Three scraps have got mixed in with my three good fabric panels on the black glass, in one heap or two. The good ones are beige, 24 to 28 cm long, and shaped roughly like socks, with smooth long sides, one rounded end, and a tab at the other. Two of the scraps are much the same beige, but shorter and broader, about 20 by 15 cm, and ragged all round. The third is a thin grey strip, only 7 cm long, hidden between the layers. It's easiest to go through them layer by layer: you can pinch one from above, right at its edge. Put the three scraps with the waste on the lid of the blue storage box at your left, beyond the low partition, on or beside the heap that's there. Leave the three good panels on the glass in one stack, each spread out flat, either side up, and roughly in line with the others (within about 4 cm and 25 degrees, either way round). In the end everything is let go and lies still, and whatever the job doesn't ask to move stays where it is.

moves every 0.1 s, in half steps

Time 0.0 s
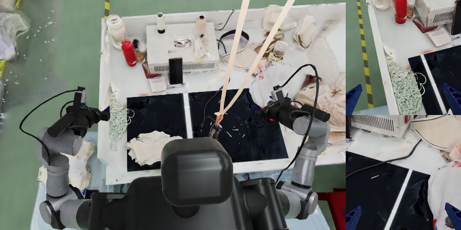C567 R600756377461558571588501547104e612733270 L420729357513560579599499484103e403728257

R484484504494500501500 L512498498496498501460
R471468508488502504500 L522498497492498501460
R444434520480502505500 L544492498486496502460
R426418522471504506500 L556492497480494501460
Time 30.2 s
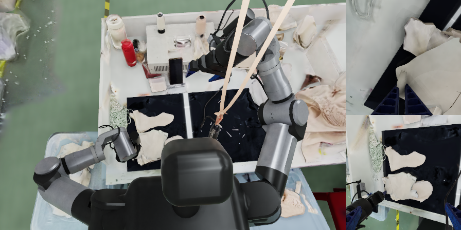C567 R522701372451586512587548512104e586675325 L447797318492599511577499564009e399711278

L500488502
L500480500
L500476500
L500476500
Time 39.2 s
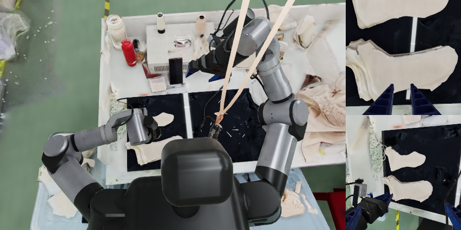C567 R522701372451586512587548512104e586675325 L478770334509597523598487518023e411703297

L626542509501500494500
L616542511
L609540512501498496500
L591548514
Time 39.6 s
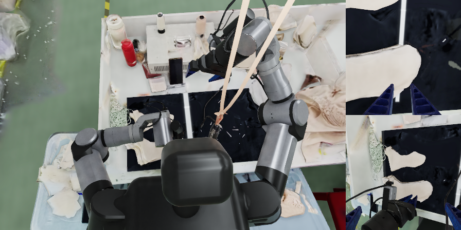C567 R522701372451586512587548512104e586675325 L502779336512596524597483518023e430713305

L577556514
L547566516
L523570519
L506560513
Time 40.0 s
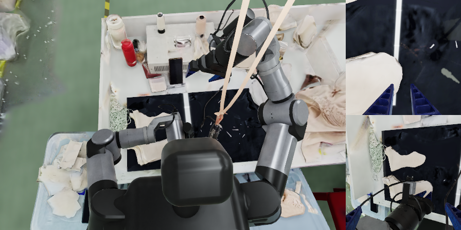C567 R522701372451586512587548512104e586675325 L511791340513596525597483517023e440718306

L503542508e510524487
L501520506e503516490
L500508502
hold
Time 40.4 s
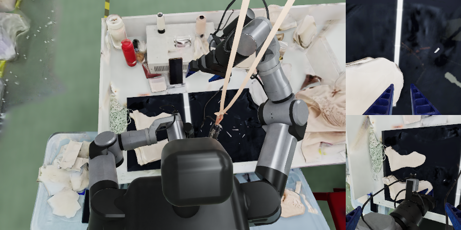C567 R522701372451586512587548512104e586675325 L511795340512596524597483518023e441721305

hold
hold
L498504500
L498508502
L498510502
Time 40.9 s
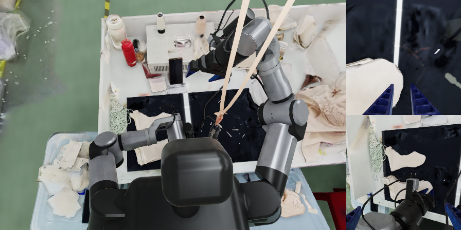C567 R522701372451586512587548512104e586675325 L511796341512596525597483518023e441721305

L498512502
L500512500
L500512502
L500512502
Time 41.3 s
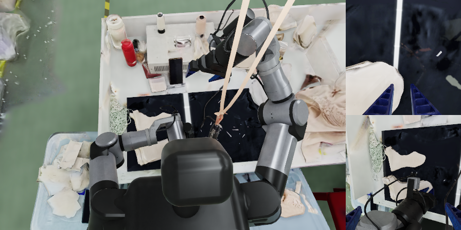C567 R522701372451586512587548512104e586675325 L511798341512596525597483518023e442722304

L500512502
L500512500
L500512500
L500500500
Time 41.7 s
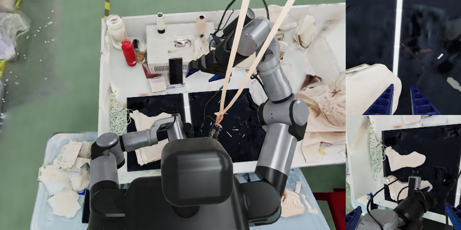C567 R522701372451586512587548512104e586675325 L512799342513596525597483518023e442722304

L500500500
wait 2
L500498500
L500496500
L500496500500500500477
L500498500500500500477
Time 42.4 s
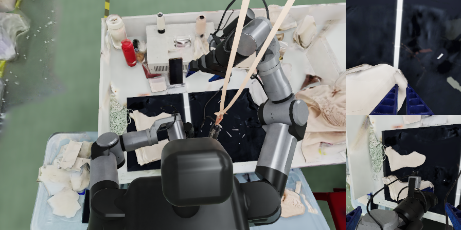C567 R522701372451586512587548512104e586675325 L512799342512596524597483518011e443722304

L500498500500500500490
L500498500500500500490
L500498500500500500490
L500486500
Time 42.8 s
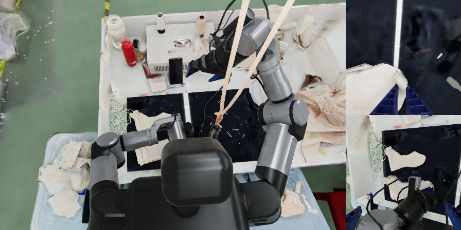C567 R522701372451586512587548512104e586675325 L512798342512596524597483518011e443722304

L500476500
L500472502
L500474500
L500484500
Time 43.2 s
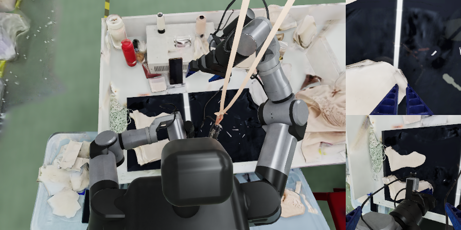C567 R522701372451586512587548512104e586675325 L512794342512596524597483518011e442720305

L500494500
hold
hold
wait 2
L486482498
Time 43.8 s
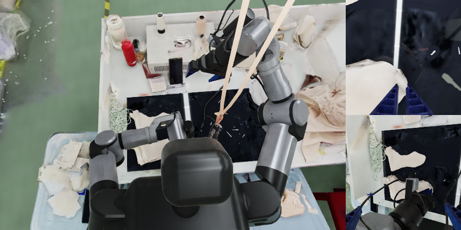C567 R522701372451586512587548512104e586675325 L511793341512596524597483518011e441719306

L473464494499500504490
L452430490499500510490
L438406486500502512490
L428394489499502510490
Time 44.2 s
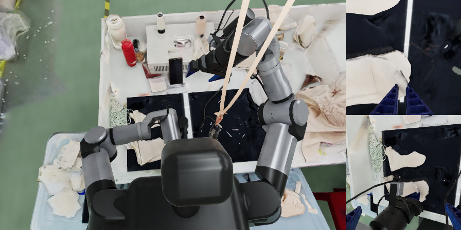C567 R522701372451586512587548512104e586675325 L500778339505597522598491518011e434712307

L428394489499502510490
L425396494501504510490
L423398498501504508490e441412498
L416402505e432404487
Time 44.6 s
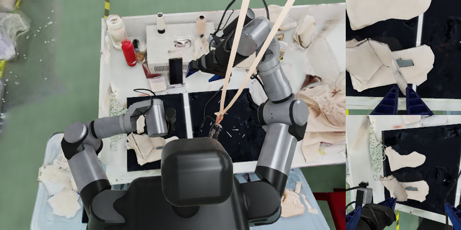C567 R522701372451586512587548512104e586675325 L483757337499598521599497517011e423698307

L411402512503504504490
L409408514
L407410516502504500490
L407422529e443426449
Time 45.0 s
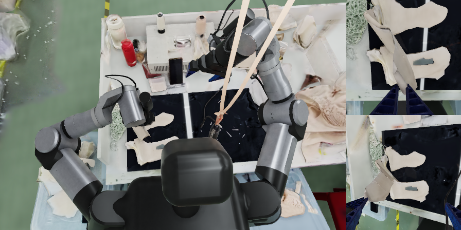C567 R522701372451586512587548512104e586675325 L464739339499598521599498513011e410684300

L409432541502502500490e455430452
L414450552
L421466559500500500490
L428480568500502498490
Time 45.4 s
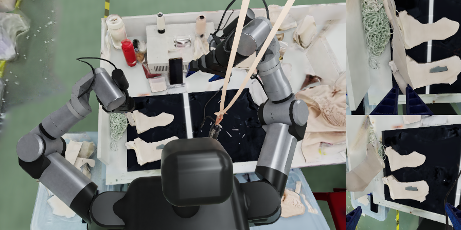C567 R522701372451586512587548512104e586675325 L447730350499598521600499509011e404675294

L429488574e506482503
L432492578500500500490e514482512
L430494580500502500490
L458514576
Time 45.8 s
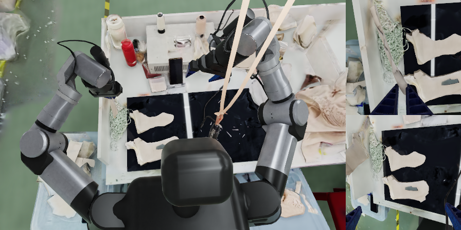C567 R522701372451586512587548512104e586675325 L434728365500598521600498506011e407674297

L481530567500498500490
L522546541
L545552522
L560558508
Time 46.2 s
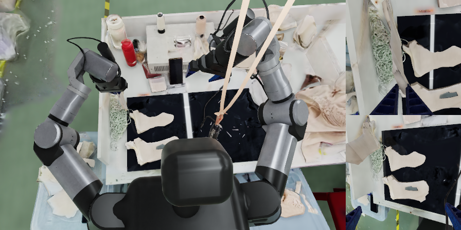C567 R522701372451586512587548512104e586675325 L439737373500598521600498507011e414678303

L559560506
L563564506
L570570507
L572574507
